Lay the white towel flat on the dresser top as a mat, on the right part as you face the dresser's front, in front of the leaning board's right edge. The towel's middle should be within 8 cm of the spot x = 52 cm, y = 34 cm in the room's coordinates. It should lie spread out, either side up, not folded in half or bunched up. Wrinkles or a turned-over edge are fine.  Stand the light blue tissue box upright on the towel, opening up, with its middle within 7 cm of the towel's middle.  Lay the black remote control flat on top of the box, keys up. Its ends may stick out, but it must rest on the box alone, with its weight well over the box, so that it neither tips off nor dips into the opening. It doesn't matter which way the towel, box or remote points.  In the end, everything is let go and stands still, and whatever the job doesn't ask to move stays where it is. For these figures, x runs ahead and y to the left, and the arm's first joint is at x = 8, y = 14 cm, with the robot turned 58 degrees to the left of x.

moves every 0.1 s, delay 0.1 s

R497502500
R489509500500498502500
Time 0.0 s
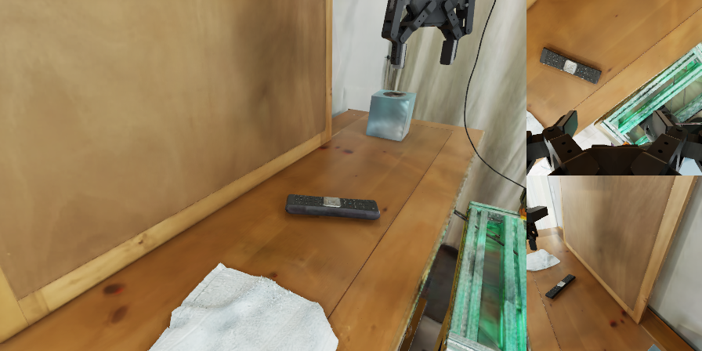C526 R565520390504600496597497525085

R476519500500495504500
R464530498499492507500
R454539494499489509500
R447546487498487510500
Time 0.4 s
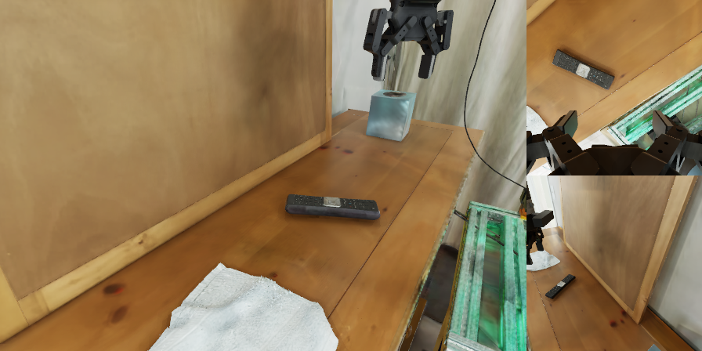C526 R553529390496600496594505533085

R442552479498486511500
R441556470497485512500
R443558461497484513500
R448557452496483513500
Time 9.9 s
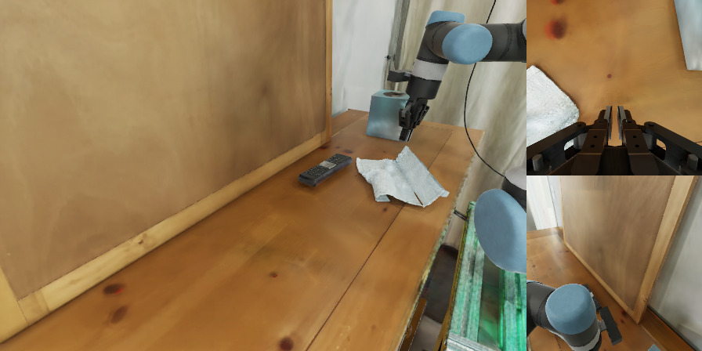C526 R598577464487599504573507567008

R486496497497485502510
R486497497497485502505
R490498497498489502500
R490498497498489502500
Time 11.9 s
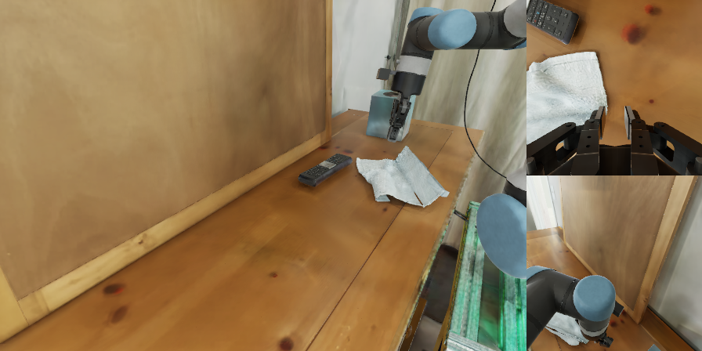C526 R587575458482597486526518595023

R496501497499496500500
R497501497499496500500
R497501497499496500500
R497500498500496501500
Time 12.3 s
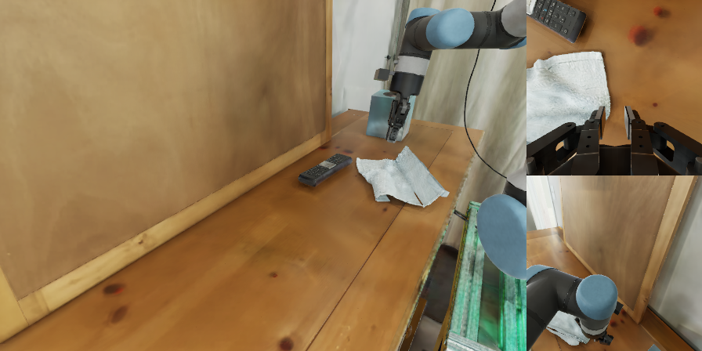C526 R586575458483597484522520596023

R497500498500496501500
R498500497499496501500
R498501497499496501500
R498501498
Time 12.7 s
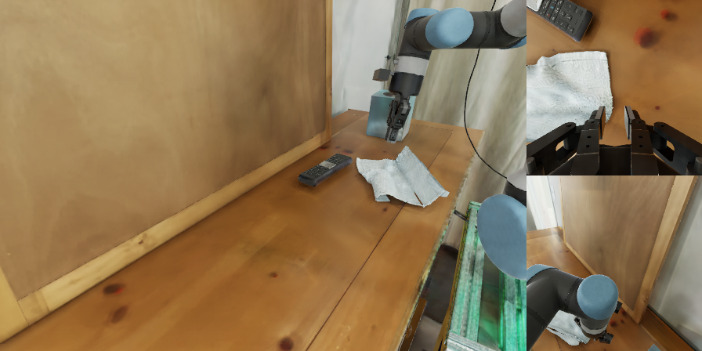C526 R586575457483597482517520596023

R498500499
R498500499
R498500499
hold
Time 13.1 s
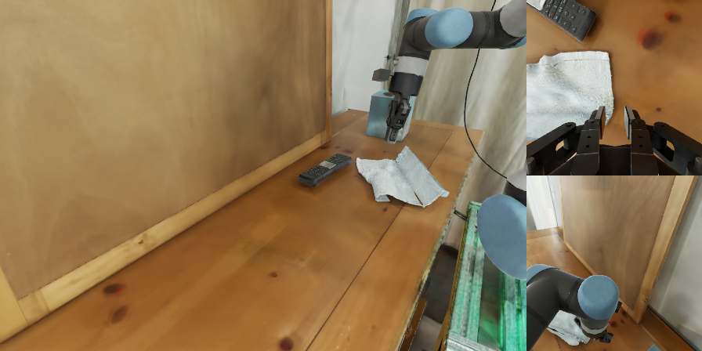C526 R585575457482597482515521597023

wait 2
R499505498
R498509497
R498512496500499500500
R498512497
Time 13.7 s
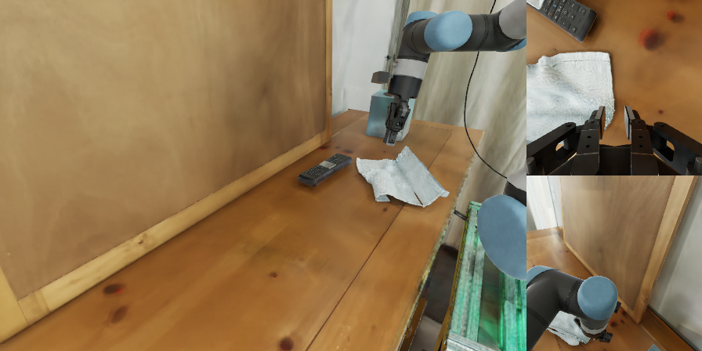C526 R584577456482597482515521597023

R498512496500498500500
R498512496
R499509497
R499508497
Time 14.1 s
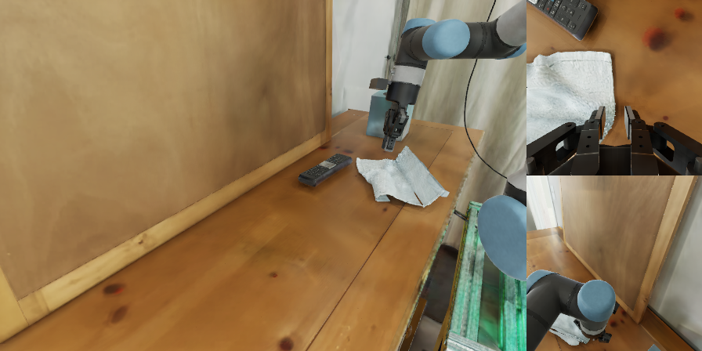C526 R584580455483597482513520597023

R499508497
R499509497499499499500
R499507498
R499506498
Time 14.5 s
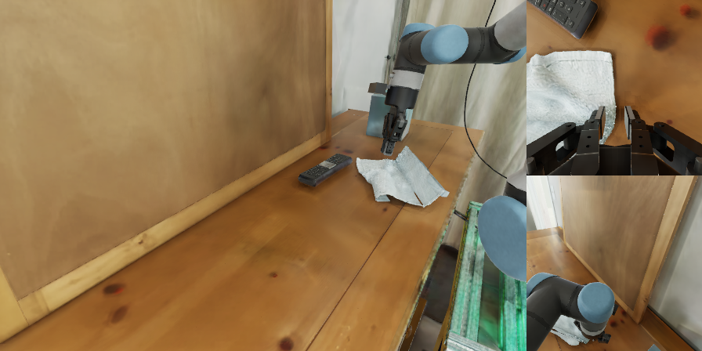C526 R583583454483597482513521597023

R499505498
R500506498
R500506498
R500506498
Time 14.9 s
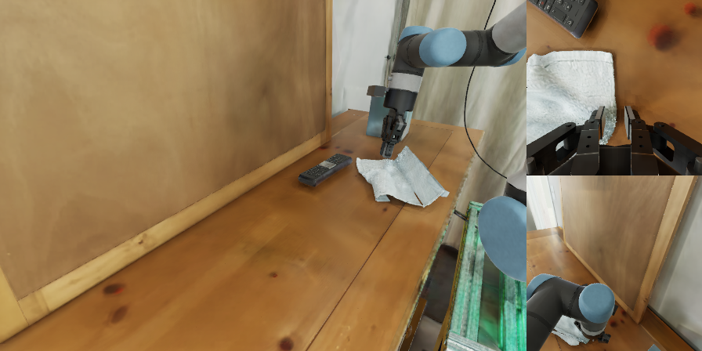C526 R583584454483597481512521597023

R500504498500499500476
R500502499500499500476
R500501499500500500477
R500501499500500500491
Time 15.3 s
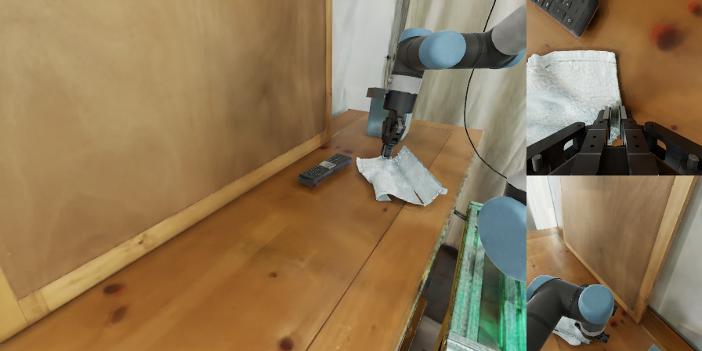C526 R583585454483597481512521597009

R500497499500500500491
R500493500500500500491
R500490502
R499490505
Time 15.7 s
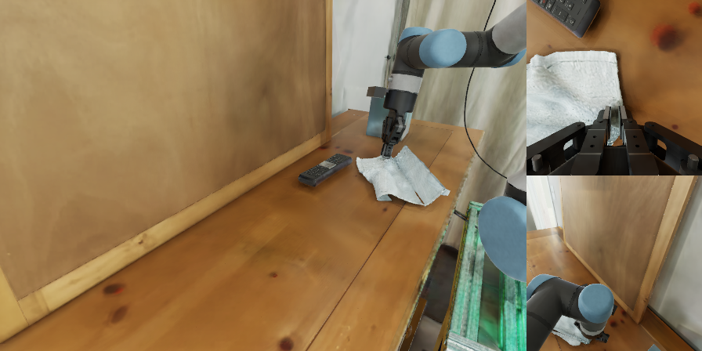C526 R583584453483597481512521597009

R499492504
R499496502
hold
hold
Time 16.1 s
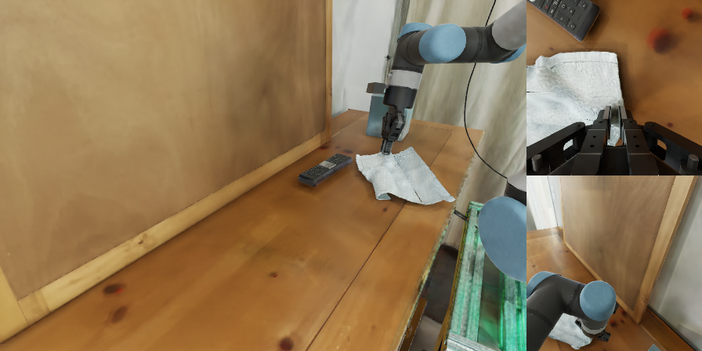C526 R582582454483597481512521597009

hold
hold
hold
hold
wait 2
